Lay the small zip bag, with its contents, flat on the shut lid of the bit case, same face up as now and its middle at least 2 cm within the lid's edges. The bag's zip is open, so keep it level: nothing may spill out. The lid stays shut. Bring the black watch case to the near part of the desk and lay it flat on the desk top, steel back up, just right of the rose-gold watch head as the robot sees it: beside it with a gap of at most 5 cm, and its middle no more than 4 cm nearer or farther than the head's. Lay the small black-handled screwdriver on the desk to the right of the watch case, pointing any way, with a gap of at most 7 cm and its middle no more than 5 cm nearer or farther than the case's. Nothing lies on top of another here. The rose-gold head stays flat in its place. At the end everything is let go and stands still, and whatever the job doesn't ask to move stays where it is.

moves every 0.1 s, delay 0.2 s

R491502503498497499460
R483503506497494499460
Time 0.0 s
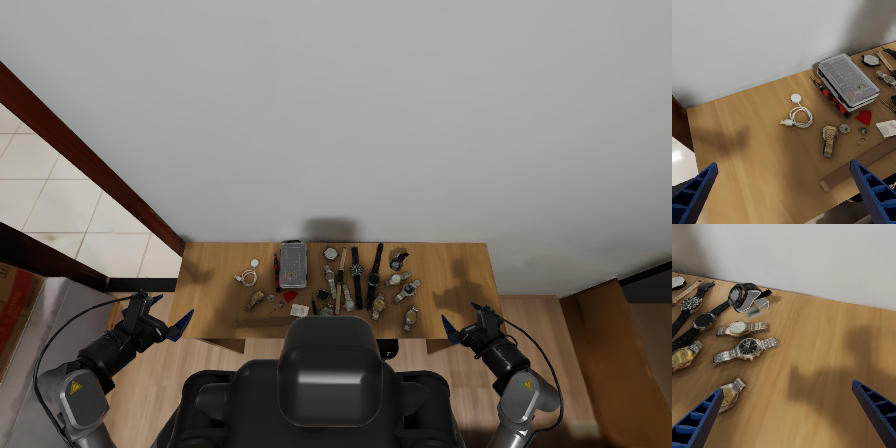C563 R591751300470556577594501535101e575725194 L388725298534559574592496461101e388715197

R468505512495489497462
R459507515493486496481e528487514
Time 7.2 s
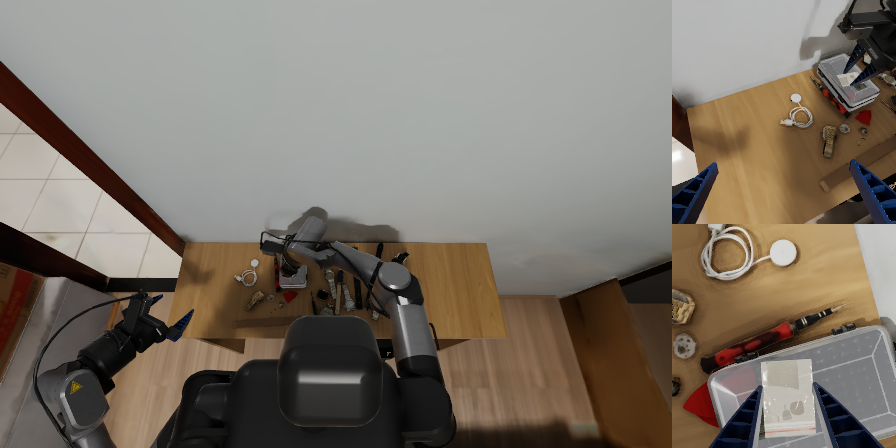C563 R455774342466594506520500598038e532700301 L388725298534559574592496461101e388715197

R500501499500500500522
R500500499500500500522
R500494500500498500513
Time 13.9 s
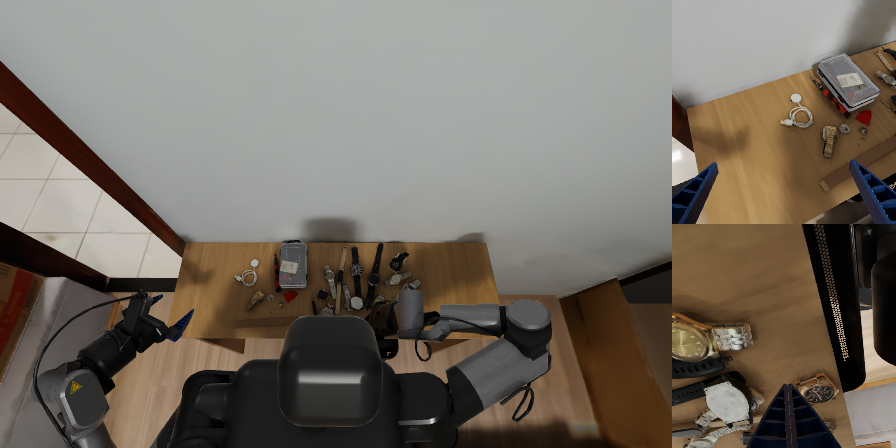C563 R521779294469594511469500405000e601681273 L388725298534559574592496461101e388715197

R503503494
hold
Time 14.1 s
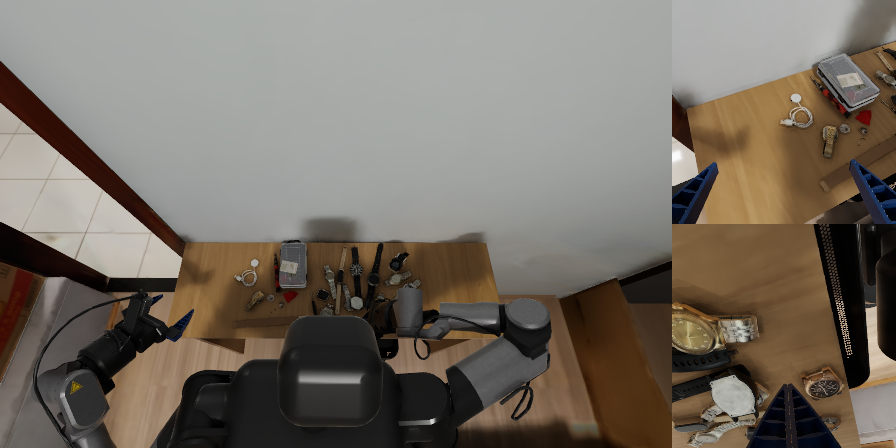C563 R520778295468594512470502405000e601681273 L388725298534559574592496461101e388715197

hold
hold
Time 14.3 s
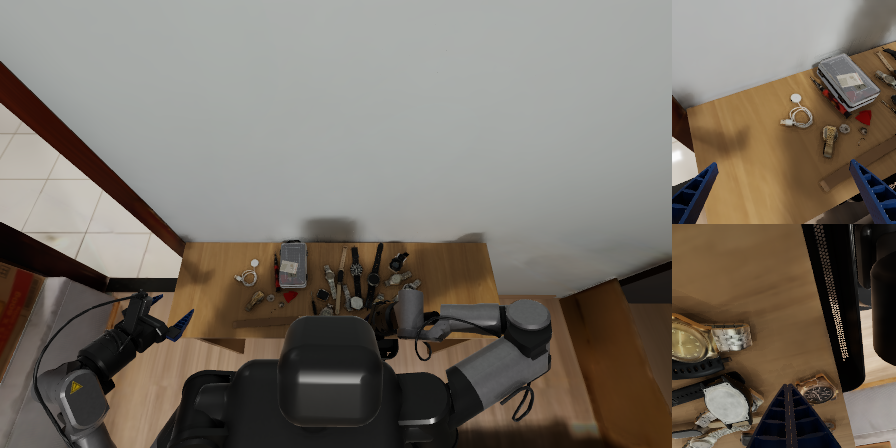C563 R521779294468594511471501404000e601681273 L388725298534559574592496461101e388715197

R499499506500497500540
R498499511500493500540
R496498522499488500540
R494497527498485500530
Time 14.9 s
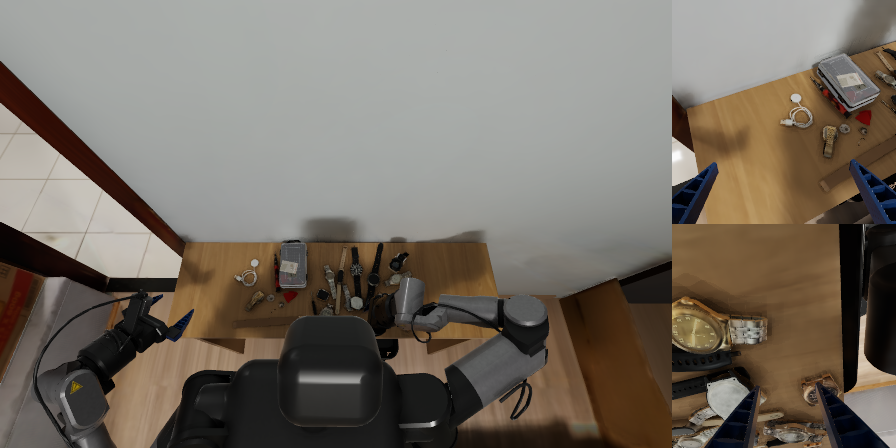C563 R520779299467594504484498401048e599680276 L388725298534559574592496461101e388715197

R493502527499487501500
R491507521499488501500
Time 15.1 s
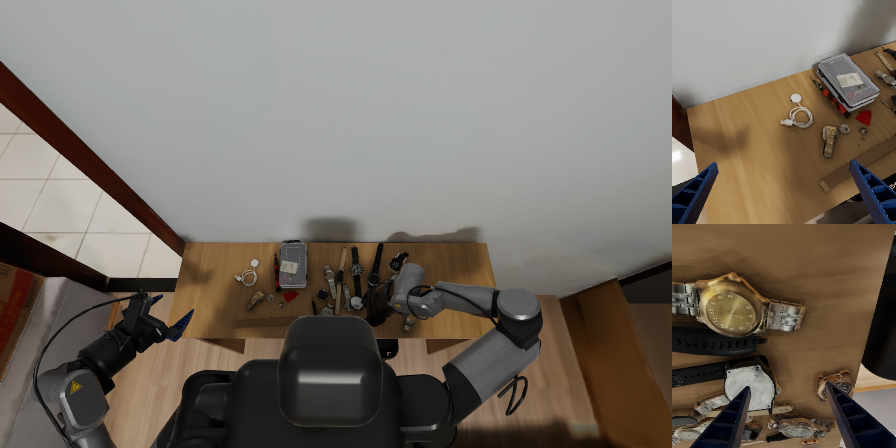C563 R520778304466594498497497400059e596680280 L388725298534559574592496461101e388715197

R491511510499493500500
R492512504e494514505
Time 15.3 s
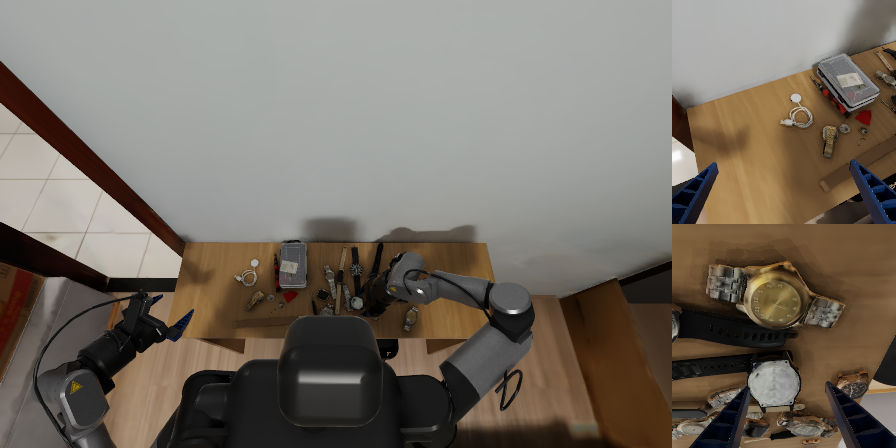C563 R518779310466594494507496400059e593681284 L388725298534559574592496461101e388715197

R495511498e498512501
R496508498
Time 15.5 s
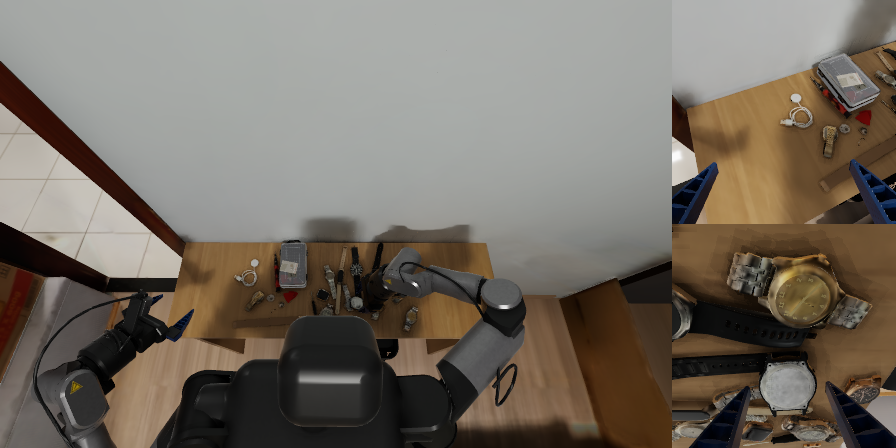C563 R517781312466594493510496401059e590683286 L388725298534559574592496461101e388715197

R497503499
hold
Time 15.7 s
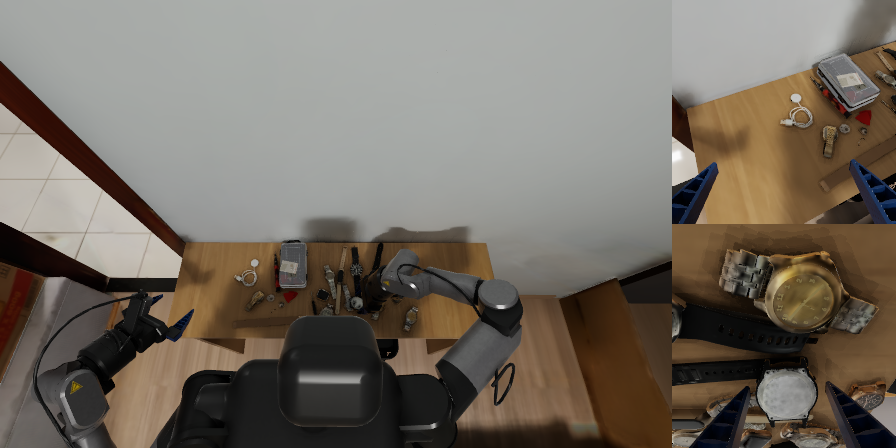C563 R516783311466594492510495401059e590686286 L388725298534559574592496461101e388715197

hold
hold
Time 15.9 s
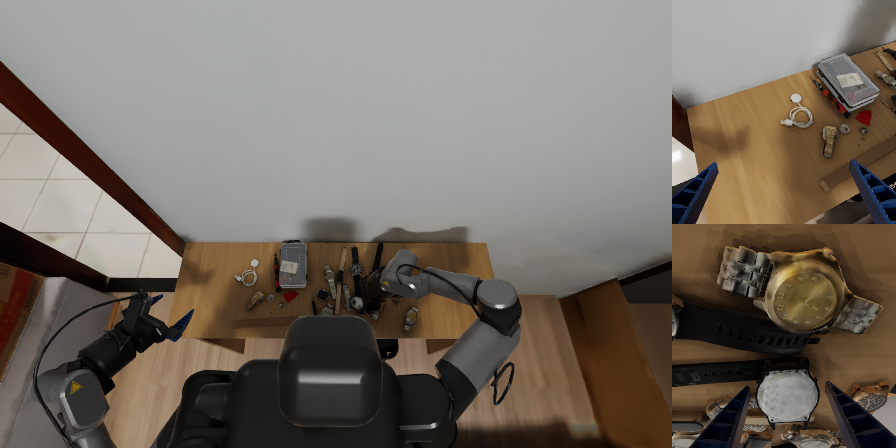C563 R516784311466594492510495401059e589686286 L388725298534559574592496461101e388715197

R499501500500500500460
R498501501500500500460
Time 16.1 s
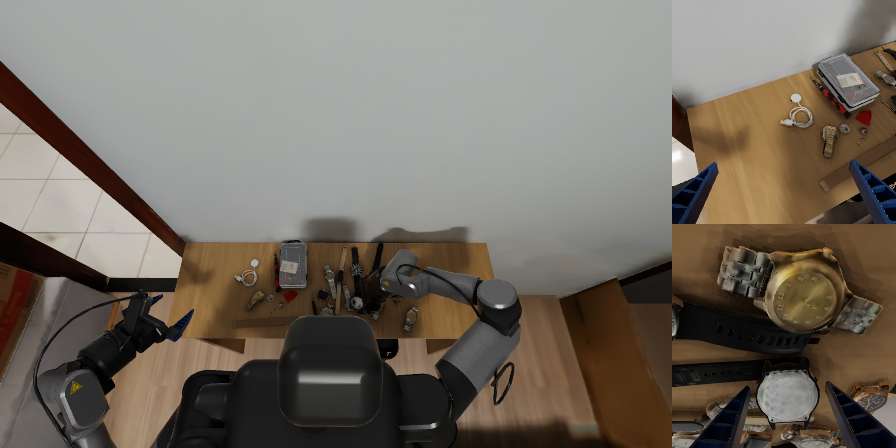C563 R516784311466594492510496401059e589686286 L388725298534559574592496461101e388715197

R499501500500500500460
R500500500500500500460
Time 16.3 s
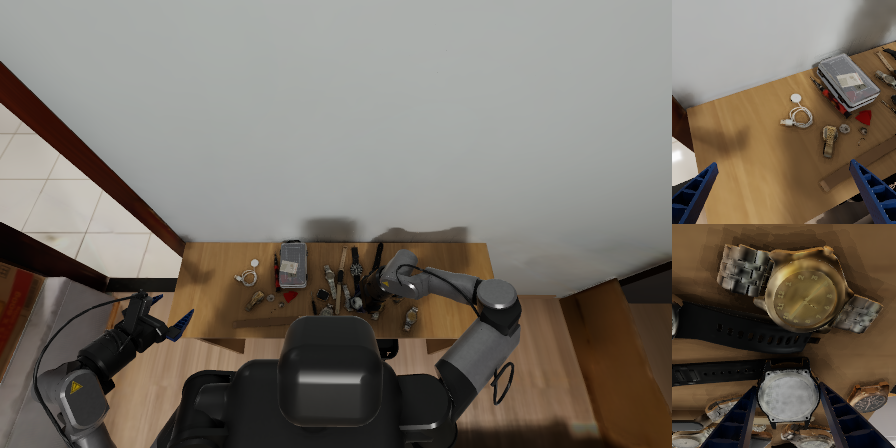C563 R516784311466594492510496401048e589686286 L388725298534559574592496461101e388715197

R500500500500500500460
hold
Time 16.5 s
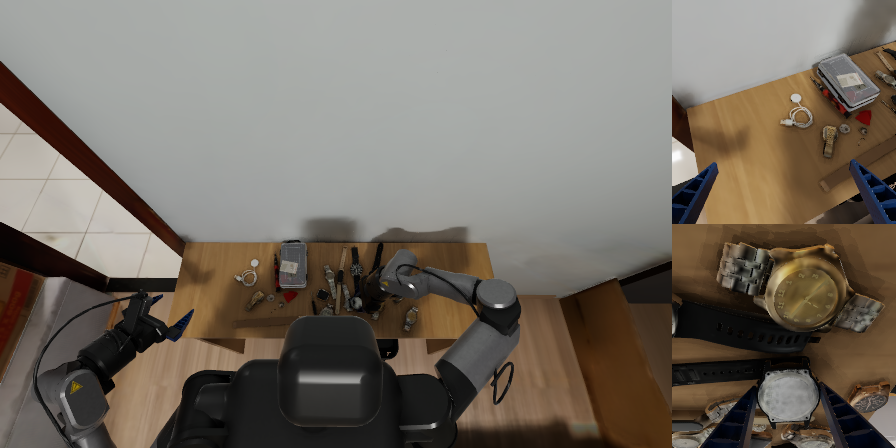C563 R515784311466594492510495401048e589686286 L388725298534559574592496461101e388715197

R501494500
R502487500501500499490
R506482492503500493490
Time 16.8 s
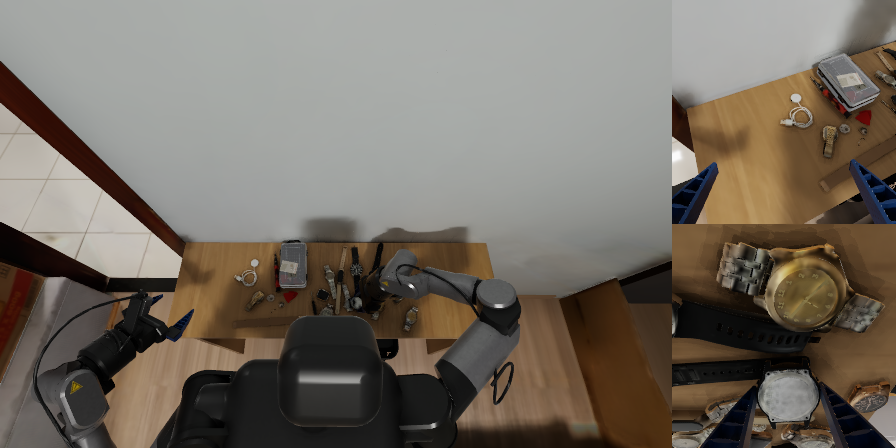C563 R515784311466594492510495401048e589686286 L388725298534559574592496461101e388715197

R509481484505500489490
R511488471505500486490
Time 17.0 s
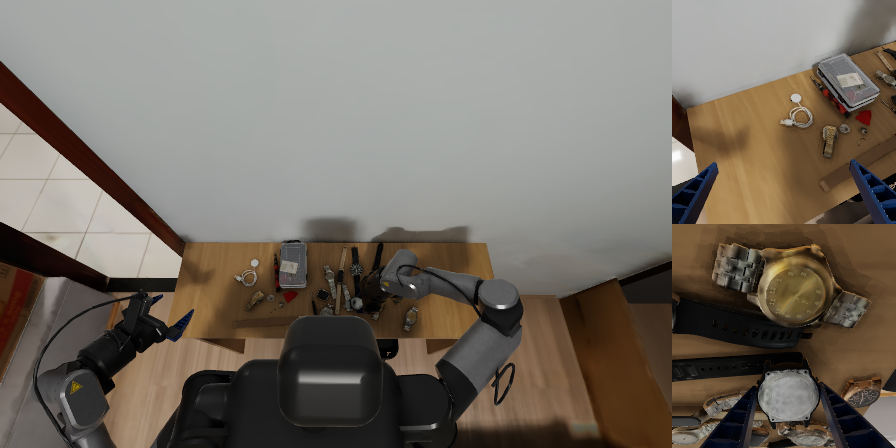C563 R516781310469595493509495401048e590684286 L388725298534559574592496461101e388715197

R513495464505500484490
R511503465504499485490
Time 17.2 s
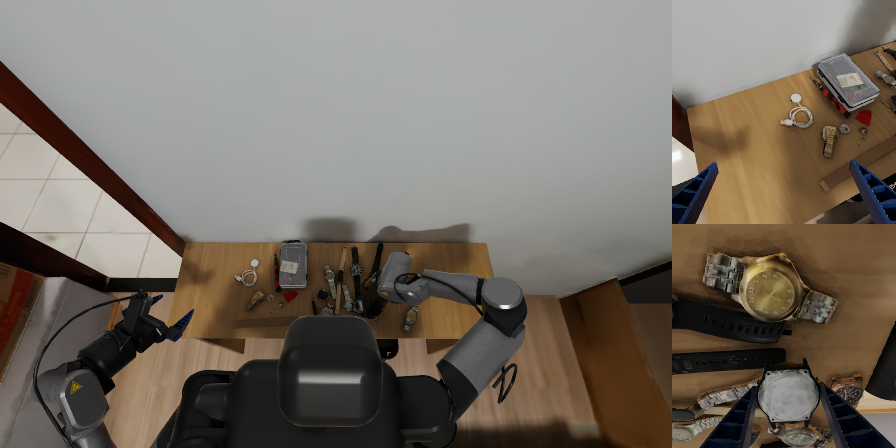C563 R518778306478597496508498400048e590681286 L388725298534559574592496461101e388715197

R508509471504499487490e484514512
R505514482502499491490e485518510
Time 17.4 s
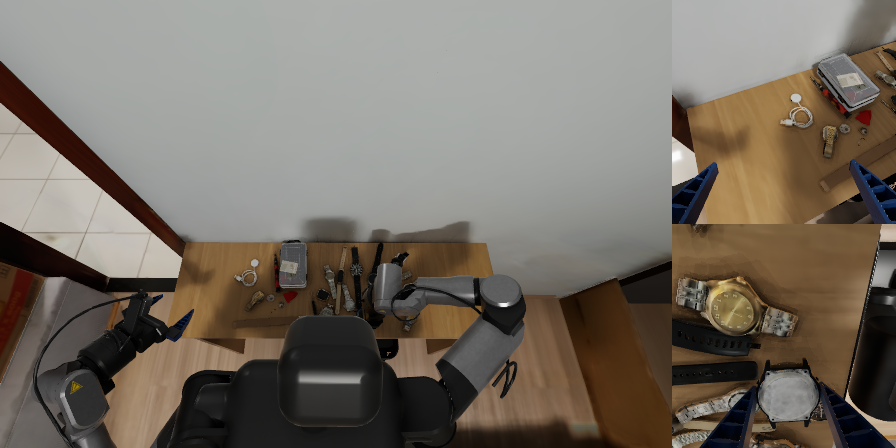C563 R521778298490599499506500400048e588680288 L388725298534559574592496461101e388715197

R501518489500500495490
R501515497501501497490
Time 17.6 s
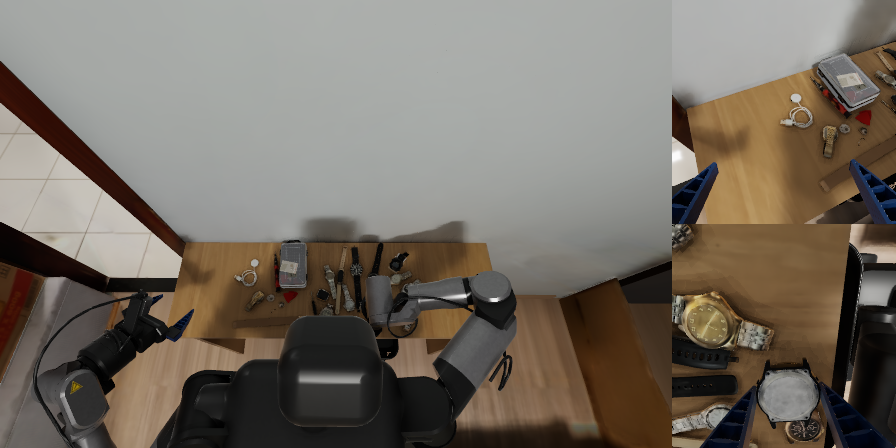C563 R523780294498600502507502400048e585682290 L388725298534559574592496461101e388715197

R501510497
R501505499
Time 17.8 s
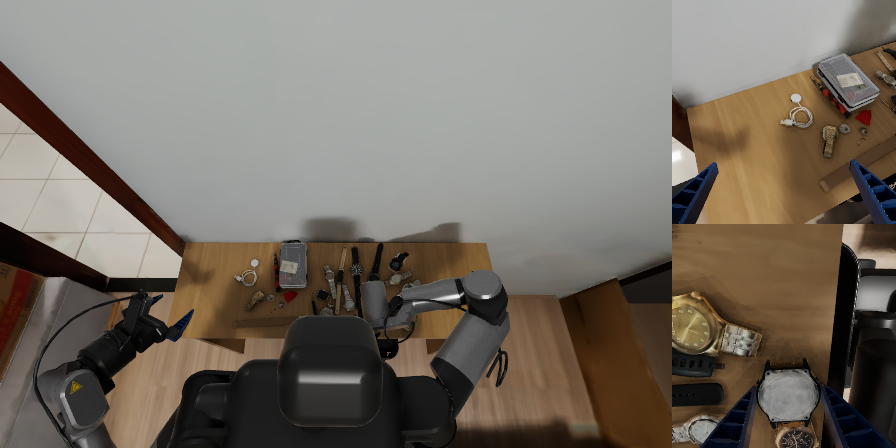C563 R523784292501600502506502400048e583685292 L388725298534559574592496461101e388715197

R501502500
hold
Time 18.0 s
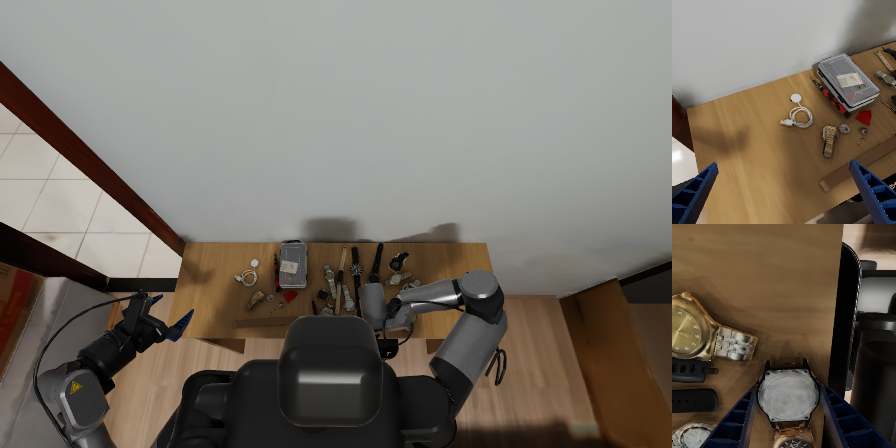C563 R523785292502600503506502400048e582687292 L388725298534559574592496461101e388715197

hold
hold
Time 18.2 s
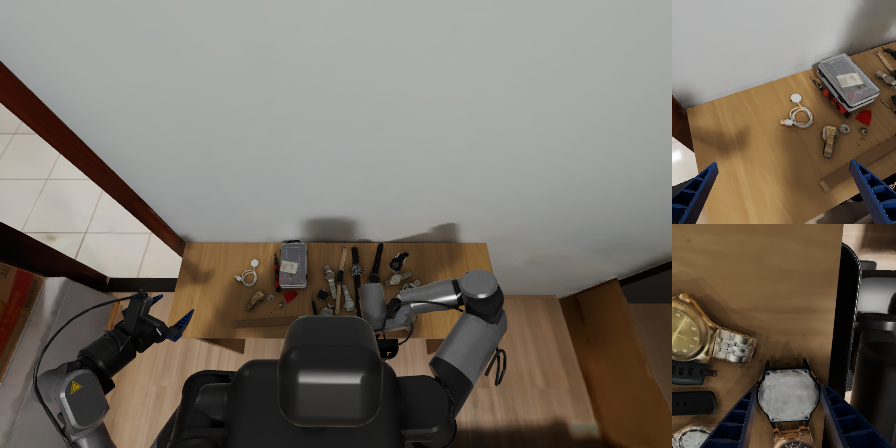C563 R523786292502600502506502400048e582687292 L388725298534559574592496461101e388715197

R500500500500500500514
R500499500500500500509
R500492500500502500506
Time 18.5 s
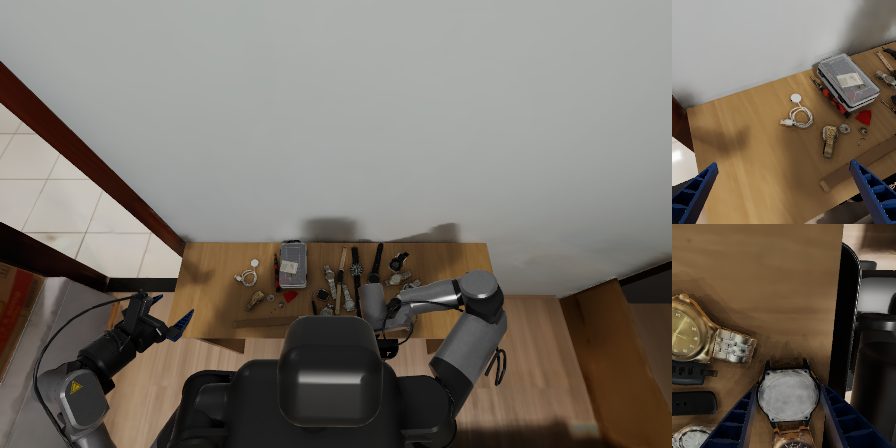C563 R523786292502600502506502400048e582687292 L388725298534559574592496461101e388715197

R499485501500505500500
R485482508500517499500
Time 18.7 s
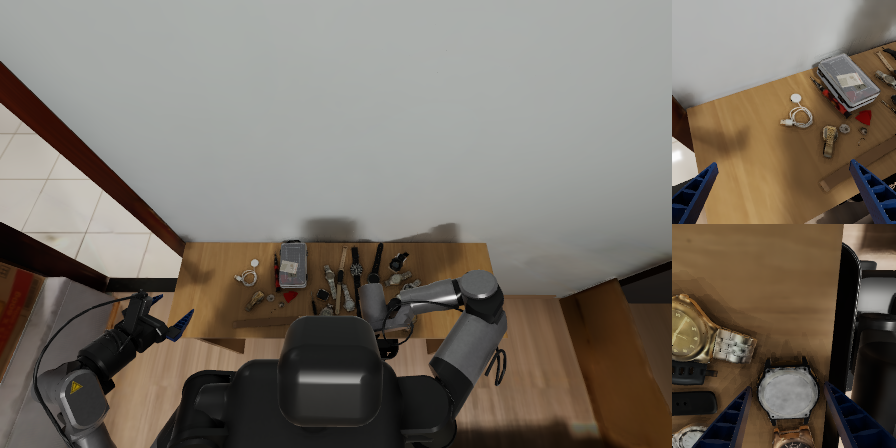C563 R523785291502600502506502400056e582686292 L388725298534559574592496461101e388715197

R471482512500528499500e472493517
R459488515501532500500e461497520
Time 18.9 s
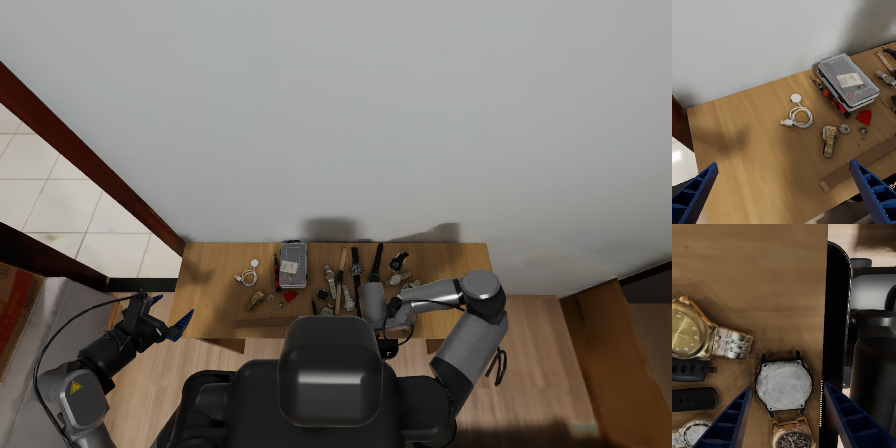C563 R522782291503600501498501400056e581685293 L388725298534559574592496461101e388715197

R458494517501533499500
R457498516500533499500
